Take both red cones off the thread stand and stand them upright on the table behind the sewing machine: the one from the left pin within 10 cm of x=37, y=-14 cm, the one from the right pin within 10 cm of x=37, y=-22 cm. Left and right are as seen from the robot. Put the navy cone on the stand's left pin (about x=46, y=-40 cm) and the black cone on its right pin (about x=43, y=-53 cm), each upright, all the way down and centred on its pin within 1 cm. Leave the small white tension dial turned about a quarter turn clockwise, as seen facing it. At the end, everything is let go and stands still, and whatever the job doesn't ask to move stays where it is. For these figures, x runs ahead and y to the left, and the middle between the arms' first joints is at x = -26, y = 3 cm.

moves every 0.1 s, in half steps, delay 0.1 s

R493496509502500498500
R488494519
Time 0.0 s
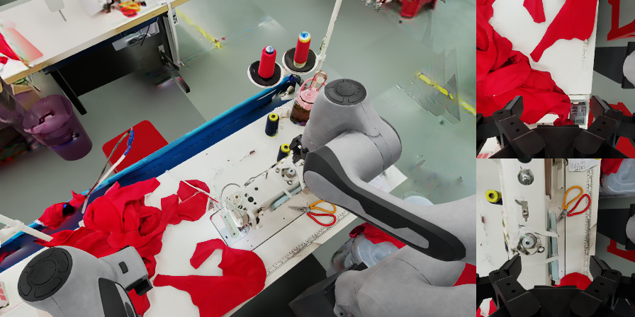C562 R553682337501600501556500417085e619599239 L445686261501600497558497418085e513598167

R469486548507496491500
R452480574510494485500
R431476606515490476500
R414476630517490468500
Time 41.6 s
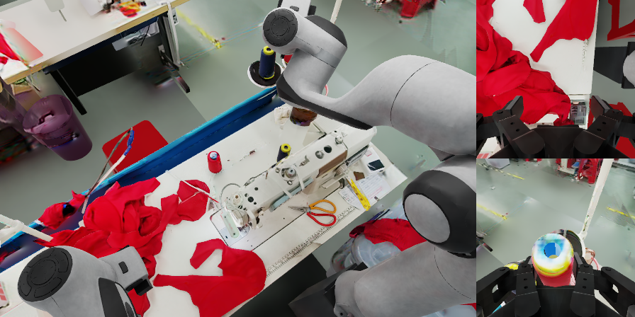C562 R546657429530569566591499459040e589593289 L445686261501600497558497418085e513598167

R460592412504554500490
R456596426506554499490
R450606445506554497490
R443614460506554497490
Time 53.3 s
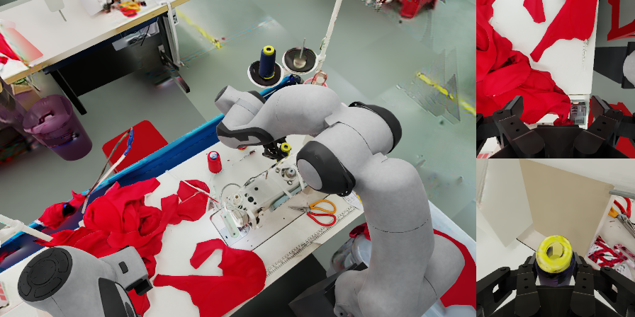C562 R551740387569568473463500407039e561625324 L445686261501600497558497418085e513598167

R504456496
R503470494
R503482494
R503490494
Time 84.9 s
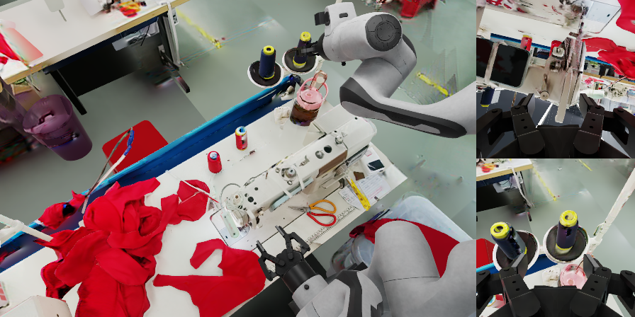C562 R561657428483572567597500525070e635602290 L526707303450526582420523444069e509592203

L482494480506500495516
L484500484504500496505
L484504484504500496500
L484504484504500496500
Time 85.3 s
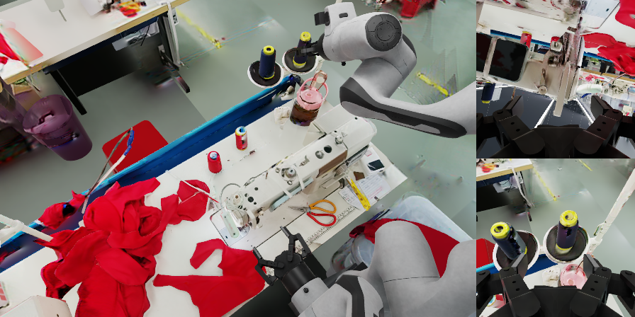C562 R561657428483572567597500525070e635602290 L525706302450525583420524444085e510592199

L486502485
L491498491
L495494494
L498494500
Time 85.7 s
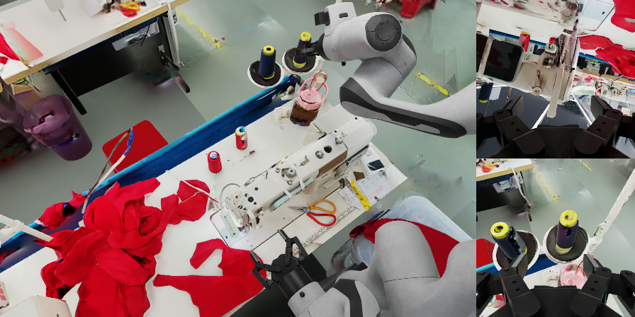C562 R561657428483572567597500525070e635602290 L524706300450525583421526445085e511592197

hold
hold
L500504502
L502506500
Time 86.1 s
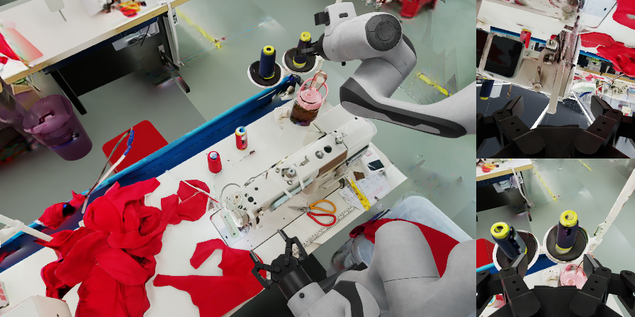C562 R561657428483572567597500525070e635602290 L523705300450524583421526445085e511592195

L502506500
L502506500
L502506500
L502506500
L502506500
L502506502501500494460
L504506504505500487460
L507504505515500474460
L507504509524500465460
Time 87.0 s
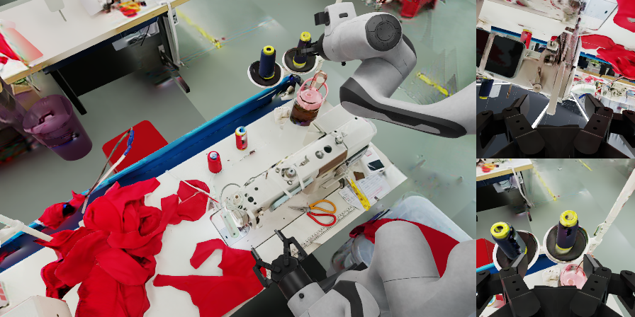C562 R561657428483572567597500525070e635602290 L524706300451525583423532445056e511592195

L509502513532502458474
L510502515535504454485
L510502517535504452500
L508500519537504452500
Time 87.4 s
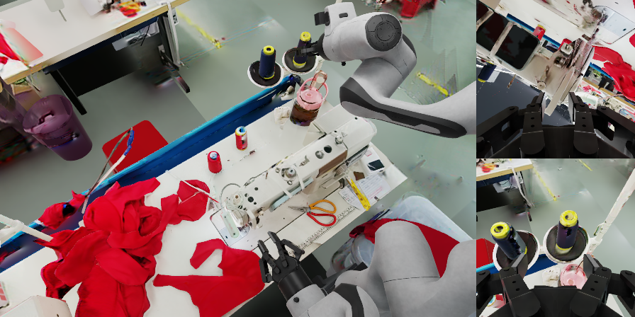C562 R561657428483572567597500525070e635602290 L526706301456523587434558452030e511592196

L508500519537502452500
L508500519537502452500
L510504519537502452500
L512504519537502452500
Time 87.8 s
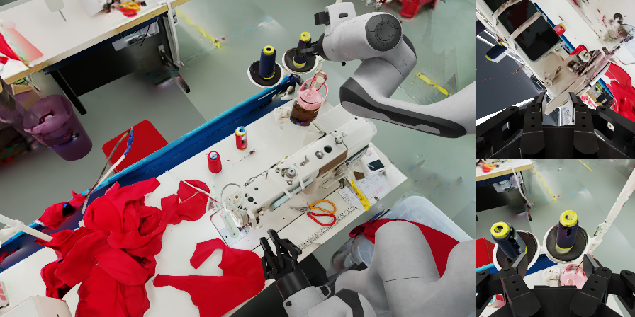C562 R561657428483572567597500525070e635602290 L526705303461516591452581465030e509592201

L514506519537502450500
L514508519537504450500
L516506520537504450500
L516506520537504448500
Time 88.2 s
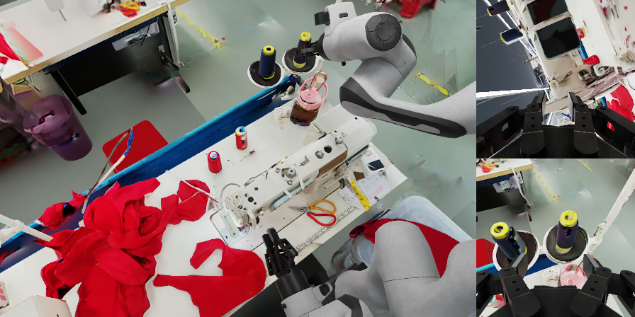C562 R561657428483572567597500525070e635602290 L527705304464507593475595483030e506594212

L516508520535502448500
L516506520535502448500
L519504522535502450500
L523504524535502450500
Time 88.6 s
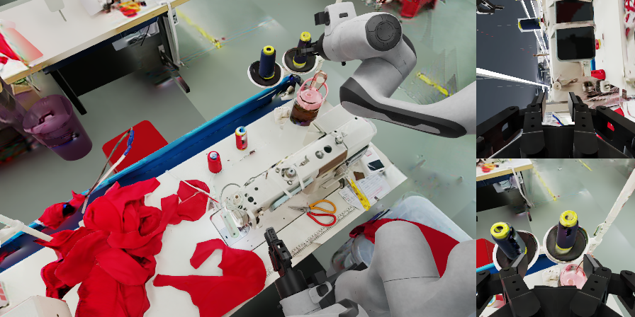C562 R561657428483572567597500525070e635602290 L528706305465500594500600500030e503597225

L517504528530502459500
L512504533525502467500e491534565
L504500538516502478500e490522541
L498496540511502487500
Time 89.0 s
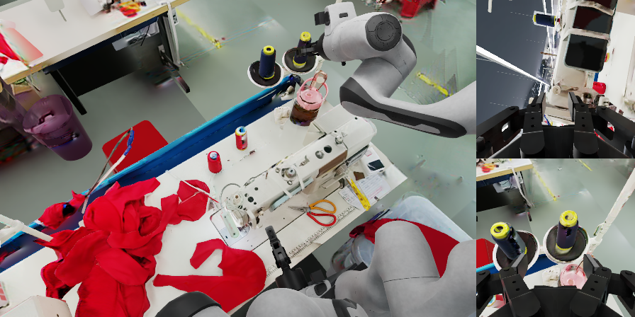C562 R561657428483572567597500525070e635602290 L528707308464496593518598511030e502601234

L502490534509504493500
L505488526508504495500
L508490519506504495500
L510492515506504495500
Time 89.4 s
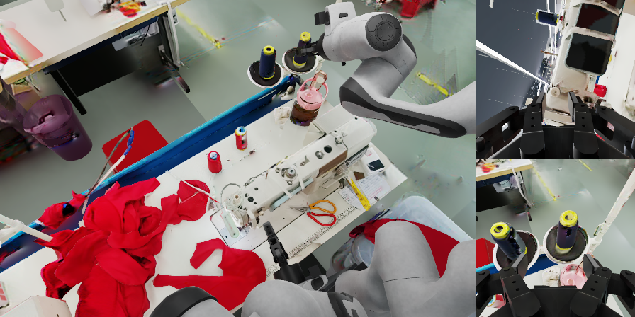C562 R561657428483572567597500525070e635602290 L527707310464495593520597513030e501602236

L510492515506504495500
L510492515506504497500
L506494513
L499496510
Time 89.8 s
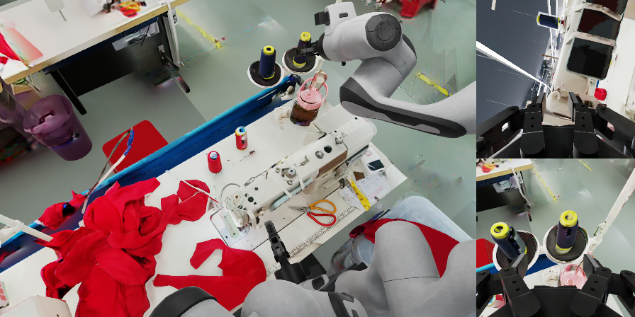C562 R561657428483572567597500525070e635602290 L528706311466494594521597514030e501602236

L498500504
hold
hold
hold
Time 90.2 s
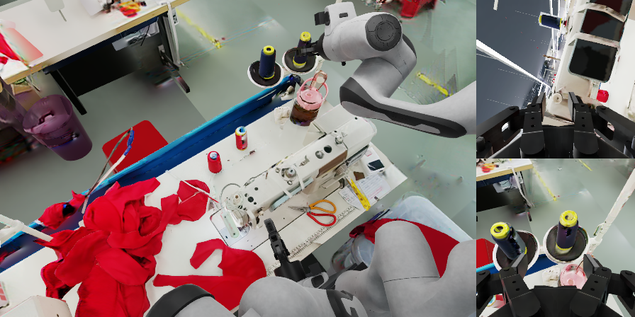C562 R561657428483572567597500525070e635602290 L528706312465493594521597515030e501602237

hold
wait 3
L497498506
L491498513
L483498524
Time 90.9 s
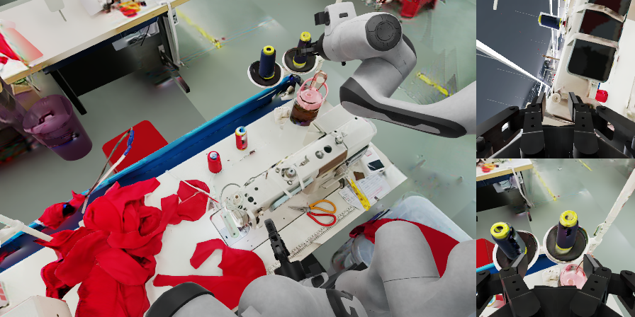C562 R561657428483572567597500525070e635602290 L528706312466493594521597515030e500603238

L475500531
L475502531
L479504526
L488506517
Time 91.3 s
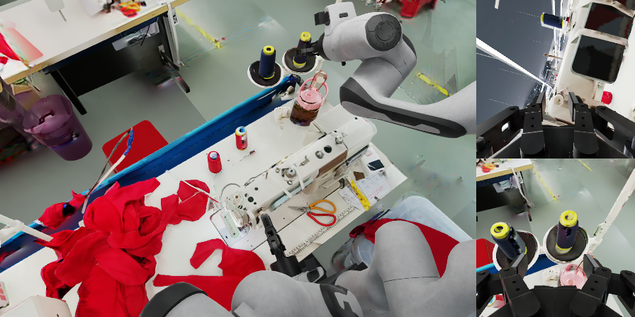C562 R561657428483572567597500525070e635602290 L525705316465491593521596517030e499603238

L495506511
L501504506
L500504504
L500504504
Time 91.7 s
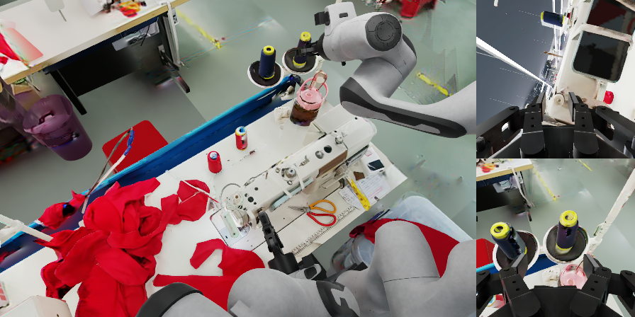C562 R561657428483572567597500525070e635602290 L524706317465492593521596516030e498603238

L500502504
L498498504498500500470
L498496502498500502470
L498494502498500502470
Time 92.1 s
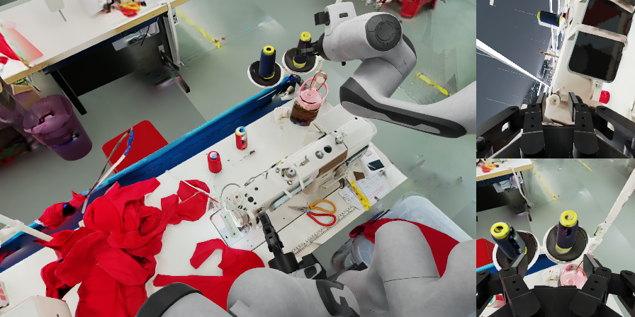C562 R561657428483572567597500525070e635602290 L524706318465492593522596516016e498603238

L500500498496500502484
L500500498498500500485
L500500498498500500485
L500500498498500500485
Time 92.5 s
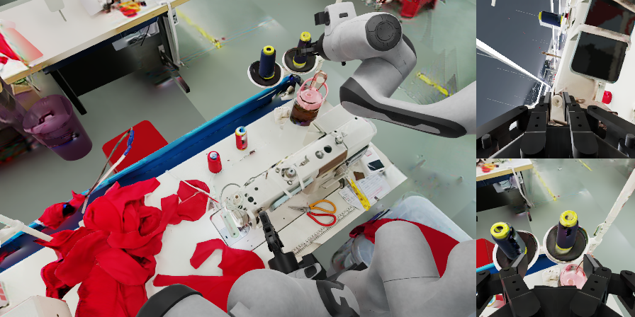C562 R561657428483572567597500525070e635602290 L524706317465493593521596516015e498603238

hold
hold
hold
hold
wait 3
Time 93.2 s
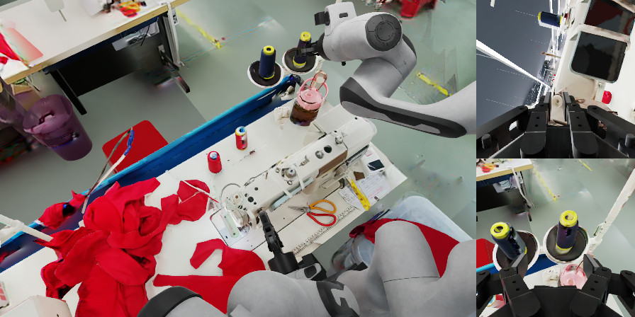C562 R561657428483572567597500525070e635602290 L524706317466493594521597515015e498602237

hold
hold
L500500498495500507490
L500500498491500513490
L500500498484500522490
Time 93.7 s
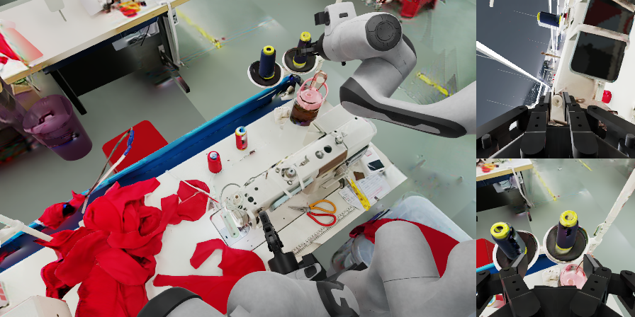C562 R561657428483572567597500525070e635602290 L524706317466494594519597513015e499601236

L500500498479500528490
L500500498475500533490
L500500498476500535490
L500500498479500530490
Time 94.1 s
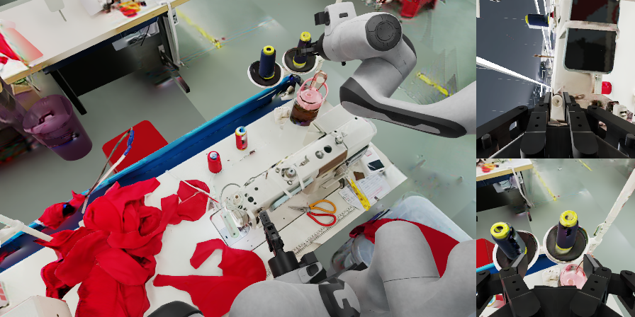C562 R561657428483572567597500525070e635602290 L524706317466500594503600501015e499599231

L500500498483500526490
L500500498490500515490
L500500498495500509490
hold
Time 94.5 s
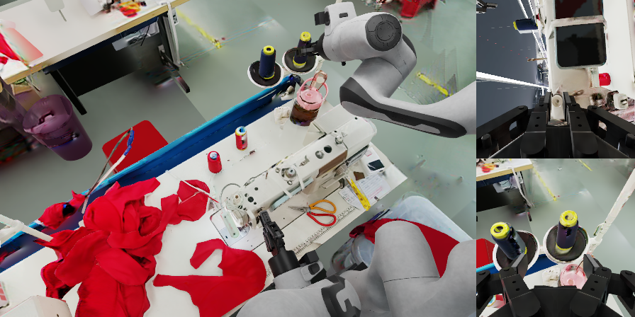C562 R561657428483572567597500525070e635602290 L524706317466503594492600494015e500597227

hold
hold
L500500498500500500517
L500500498500500500517
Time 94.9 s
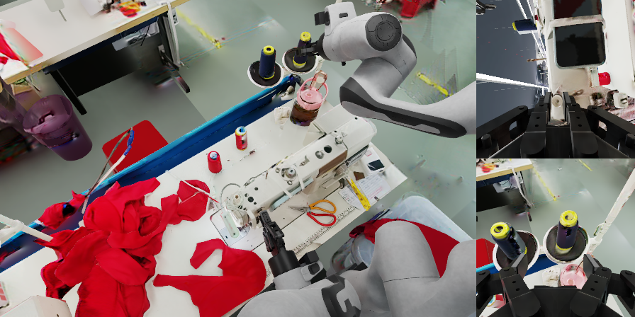C562 R561657428483572567597500525070e635602290 L524706317466503594492599494015e500597227

L500500498500500500517
L500498498500500502511
L498496500
L498496500
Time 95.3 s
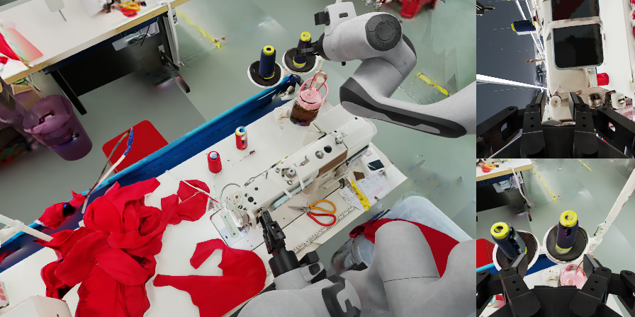C562 R561657428483572567597500525070e635602290 L524706317466504594492599493032e500597227

L498496500
L498496500
L498496500
L498496500
L498496500
L505498489
L512500481
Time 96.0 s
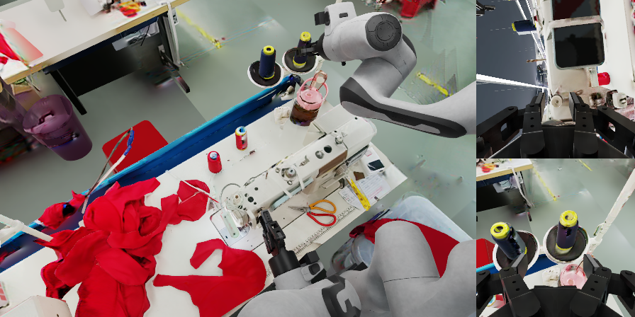C562 R561657428483572567597500525070e635602290 L524706317466503594491599493032e500597227

L521500468
L529500457
L532500440502502500540
L533500430502504500540
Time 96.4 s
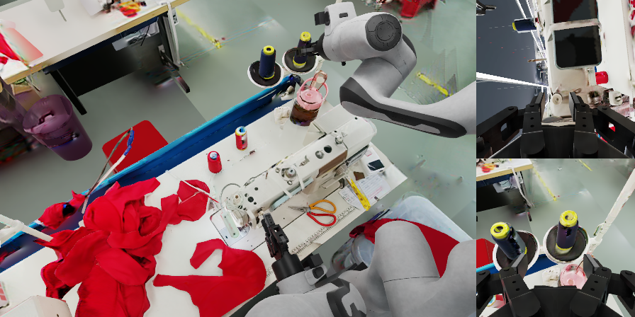C562 R561657428483572567597500525070e635602290 L527706313464504593492599493032e502597226

L525500435502504500540
L518498446504504500540
L508494465504502498530
L502494480506502497519
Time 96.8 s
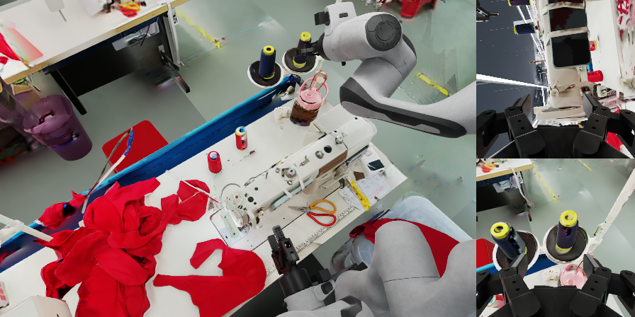C562 R561657428483572567597500525070e635602290 L531707305465504594490599492078e504596224

L499496490504502496507
L499498492504502496500
L499498492504502496500
L499500492504502496500
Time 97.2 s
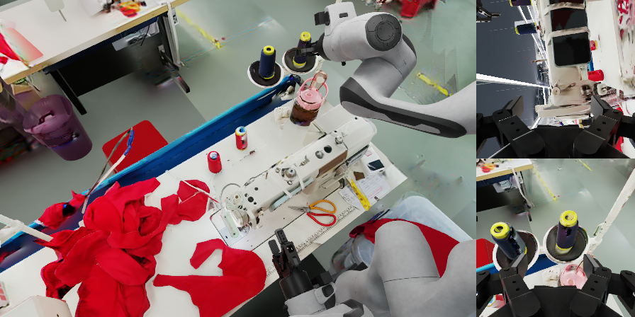C562 R561657428483572567597500525070e635602290 L531706304465503594490599493085e505596223

L501500492
L501498494
hold
hold
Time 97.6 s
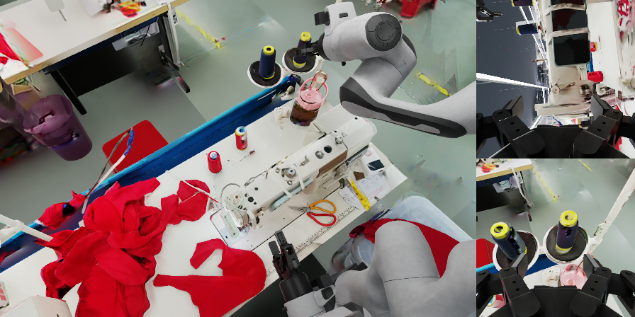C562 R561657428483572567597500525070e635602290 L531706303466503594491599494085e505596223

hold
hold
hold
hold
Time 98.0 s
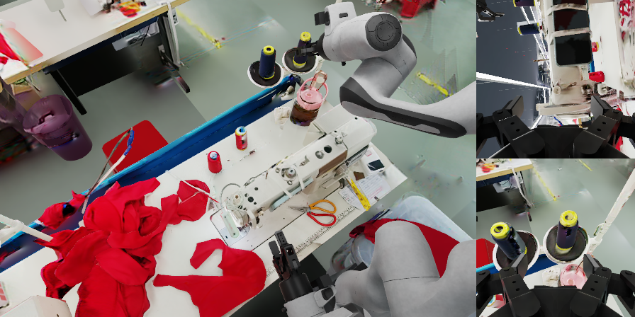C562 R561657428483572567597500525070e635602290 L530706303466502594491599494085e505596222

hold
hold
hold
hold
